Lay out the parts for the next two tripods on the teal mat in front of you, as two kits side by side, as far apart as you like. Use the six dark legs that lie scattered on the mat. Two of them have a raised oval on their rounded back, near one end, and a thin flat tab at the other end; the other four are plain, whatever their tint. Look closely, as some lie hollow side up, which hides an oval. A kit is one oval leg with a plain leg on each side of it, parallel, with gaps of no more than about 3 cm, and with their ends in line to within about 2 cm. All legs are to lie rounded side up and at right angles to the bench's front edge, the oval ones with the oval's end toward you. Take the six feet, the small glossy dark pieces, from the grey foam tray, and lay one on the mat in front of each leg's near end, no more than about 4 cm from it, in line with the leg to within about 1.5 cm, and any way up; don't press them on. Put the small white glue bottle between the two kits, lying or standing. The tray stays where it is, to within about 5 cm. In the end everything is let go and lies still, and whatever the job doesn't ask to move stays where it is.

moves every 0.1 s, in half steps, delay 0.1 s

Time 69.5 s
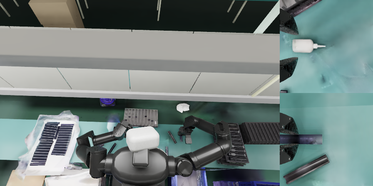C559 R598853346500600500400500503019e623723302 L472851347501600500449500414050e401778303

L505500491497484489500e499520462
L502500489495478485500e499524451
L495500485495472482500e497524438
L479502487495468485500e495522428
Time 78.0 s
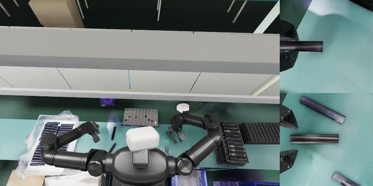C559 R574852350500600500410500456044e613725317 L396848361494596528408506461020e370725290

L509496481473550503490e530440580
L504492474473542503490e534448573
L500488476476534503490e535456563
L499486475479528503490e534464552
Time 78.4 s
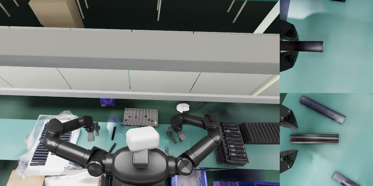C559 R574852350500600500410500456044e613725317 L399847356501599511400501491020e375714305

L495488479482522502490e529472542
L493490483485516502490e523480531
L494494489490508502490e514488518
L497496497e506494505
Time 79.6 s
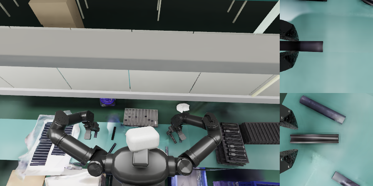C559 R574852350500600500411500455044e613725317 L398845352500600499400500503020e381709313

R501514499 L500530500
R503514497 L500530500
R501512496 L499526501
R501512499 L500526500
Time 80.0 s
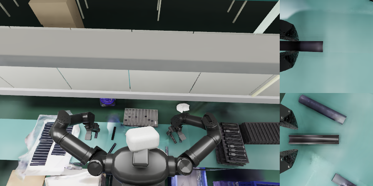C559 R575855350500600500410500455044e613726318 L398851352500600499400500503020e382712315

R500514500 L501528501
R501514499500498500500 L500528500
R501514496 L500526500
R500512497 L500524503
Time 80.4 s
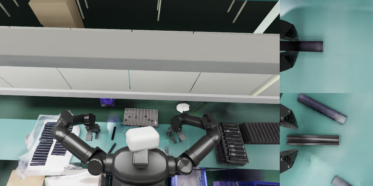C559 R575857350500600500411500454044e612727318 L398856352500600499400500503020e383715317

R500508497 L501516501
R501510499 L501512501
R501512499 L500512503
R500512497500500500465 L500510503503500500515
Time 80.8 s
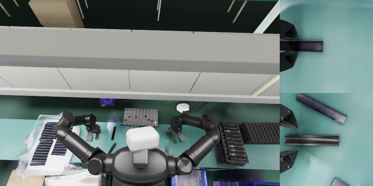C559 R575859350500600500411500454044e612728319 L398859352500600499400500503020e384717319

R499510499500500500465 L500508503503500500515
R500506497500500500472 L501506499500500500513
R500504497500500500489 L501504499500500500505
R500490497500500500489 L501488501
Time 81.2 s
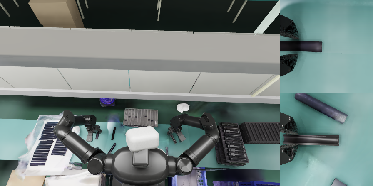C559 R575860350500600500411500454020e611728319 L398860352500600500400500503033e384718319

R500478497500500500489 L501476501
R497472500 L501470501500500500511
R497472503 L500470500500500500511
R497472500 L501472499500500500509
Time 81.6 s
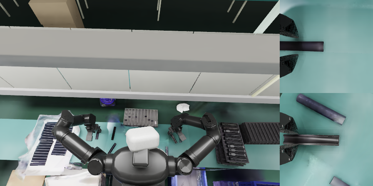C559 R575855350500600500411500454020e613726318 L398855352500600500400500503042e383715317

R496482502 L501484499
R496494502 L503494500
hold
hold
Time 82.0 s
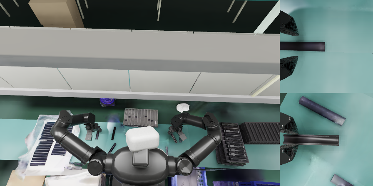C559 R575853350500600500411500454020e614726317 L398853352500600500400500503045e382713316

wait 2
R487500488497502506490e503504497
R451504456488510519490e511512488
R403500416477520538490e519522476
R362484390466530556490e526530462
R338456387461540570490e534534447
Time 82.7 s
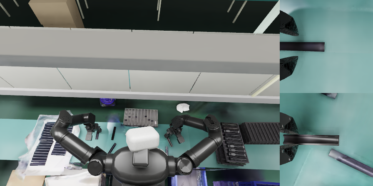C559 R557852336474596487410471469020e617729312 L398853352500600500400500503045e382713316

R326418403460548577490e538534437
R335380430459554582490e538532427
R357350471464558583490e535524422
R397336513468562578490e532516419
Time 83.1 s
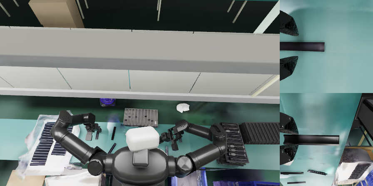C559 R522828322420558486441421515020e624734299 L398853352500600500400500503045e382713316

R439334544472564574490e528506421
R481348566477562565490e523498426
R514370571483556555490e519494434
R531396568488546543490e514490445
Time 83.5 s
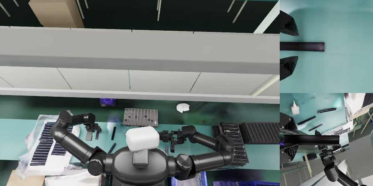C559 R515795335403512521498410544020e629735285 L398853352500600500400500503045e382713316

R534428552490536529490e509490460
R524460530494522516490e506492476
R510486509497508506490e501496490
hold
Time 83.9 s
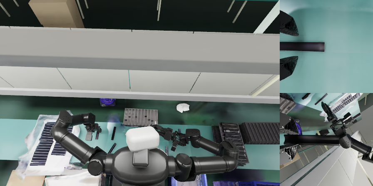C559 R520785343407500537518413546020e630733278 L398853352500600500400500503045e382714316

hold
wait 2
L518500498497500495500e502502504
L572498489489500479500e509506514
L644488484482500460500e521514530
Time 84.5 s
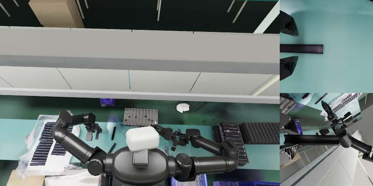C559 R520785343407500537518413546020e630733278 L405852350506600496400507502045e383715318

L713466475474498442500e532520542
L767432465466498427500e541530550
L798388458460496416500e550540552
L805340456457494408500e552548550
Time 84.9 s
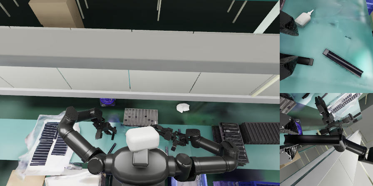C559 R520785343407500537518413546020e630733278 L457838342555579474417555491045e390720325

L780302463454494405500e553554545
L734282476452494409500e552556538
L675290493459492420500e546550530
L615326504467492438500e534538519
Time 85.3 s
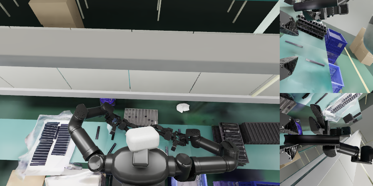C559 R520785343407500537518413546020e631733278 L506794336591518462467586462045e399729333

L561392504480496463500e520526510
L523460502492500485500e510514504
L506494503
hold
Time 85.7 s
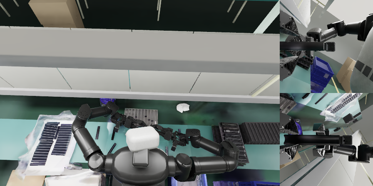C559 R520785343407500537518413546020e631733278 L513780337593500463482587453045e402733335

hold
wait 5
L510500495
L521500492
L525500487
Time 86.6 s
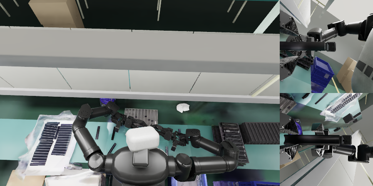C559 R520785343407500537518413546020e631733278 L515780337593500463482587454045e403733335

L522500487
L519500490
L515500492499500501465
L512500492499500501465
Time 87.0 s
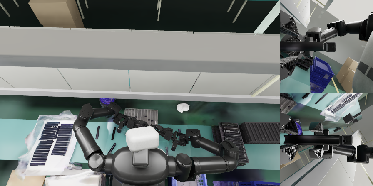C559 R520785343407500537518413546020e631733278 L519780335593500463482587453038e404733336

L505500494500500500472
L501500499500500500489
R500500497500500500525 L501498499500500500490
R500498497500500500525 L501498499500500500490
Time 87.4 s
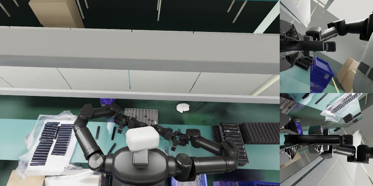C559 R520785343407500537518413546023e631733277 L519781335593500463481586453020e404733336

R510492495500500500521 L492492503
R519486493500500500509 L482486508
R522482493 L475482510
R522480496 L475484513
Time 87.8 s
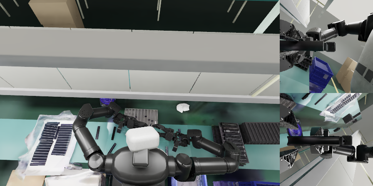C559 R523783341407501537518414547044e631731275 L517778335593500463481586453020e403732335

R521480495 L477484511
R514488499 L486490509
R504494501 L493498505
R500496503 L497500503
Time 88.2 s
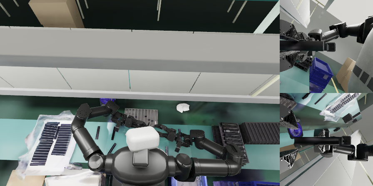C559 R526781340407500537518414547044e632729272 L514776336593500463482587453020e402730334

R500496503
R500496503
R501496501
hold
L496514499503500505490e499498499
L483552492509502516490e494494497
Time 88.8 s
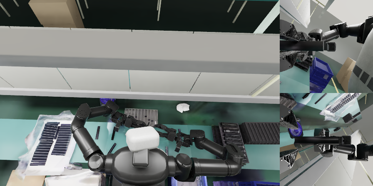C559 R526781340407500537518413547044e632729272 L514777337593502463480587454020e401729334

L464602486519506533490e490488493
L438646485527508548490e484482491
L406672491533510559490e478476486
L370686502536510567490e473472482
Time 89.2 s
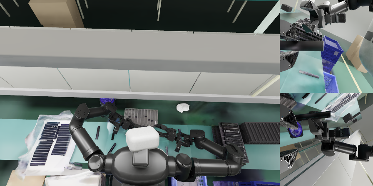C559 R526781340407500537518413547044e632729272 L501806334584538461450582472020e398726332

L339684517539508573490e471470479
L315666527540508576490e470470476
L301638537537506573490e472472475
L300606544535504569490e472474475
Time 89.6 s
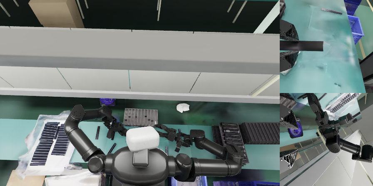C559 R526781340407500537518413547044e632729272 L464841341547585476412547496020e393721328

L308576543532502563490e475476475
L332546538527500554490e477480477
L362524532522500544490e480484480
L401510524517500532490e485488484
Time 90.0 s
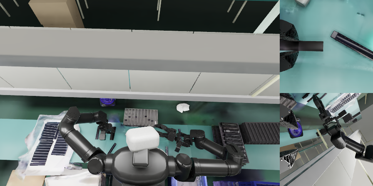C559 R526781340407500537518413547044e632729272 L427853350508600495400508503020e388717324

L444504514511500518490e492492491
L479502503503500505490e496496496
hold
hold
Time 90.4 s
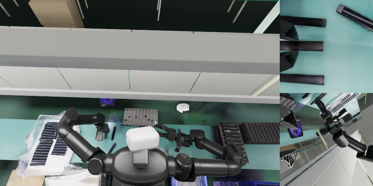C559 R526781340407500537518413547044e632729272 L420854352500600500400500503020e387716322

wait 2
L501510501
L501520499
L501524499
L501524499
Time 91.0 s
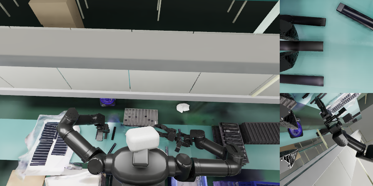C559 R526781340407500537518413547044e632729272 L420856351500600500400500503020e388718323

L503520500
L504516498500500500515
L504512501500500500515
L501494501500500500512
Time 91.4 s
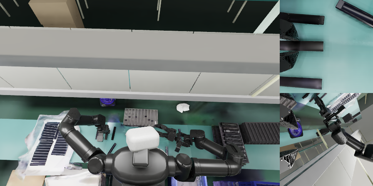C559 R526781340407500537518413547044e632729272 L420860351500600500400500503029e388719324

L501478501500500500505
L503470500500500500512
L504470498500500500512
L503472497500500500509
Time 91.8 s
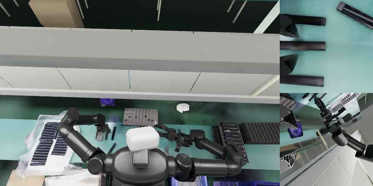C559 R526781340407500537518413547044e632729272 L420855352500600500400500503042e387717323

L503484497
L503494497
L501500496
hold
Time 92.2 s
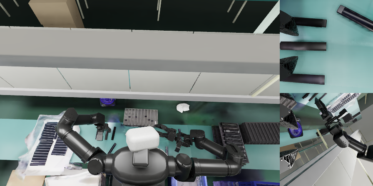C559 R526781340407500537518413547044e632729272 L420853352500600500400500503045e387716322

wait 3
L509504481497506500500e500502500
L529510443496524502500e500510500
L555514399495544503500e499516501
L578508374494554500500e499522501
L588496378498556496500e499524501
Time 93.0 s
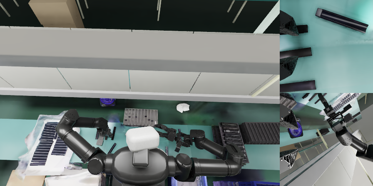C559 R526781340407500537518413547044e632729272 L428855335496600498405497530045e386718322

L582488399502548491500e500520500
L560488433502530491500e500514500
L528492472500512497500e500508500
L510498495
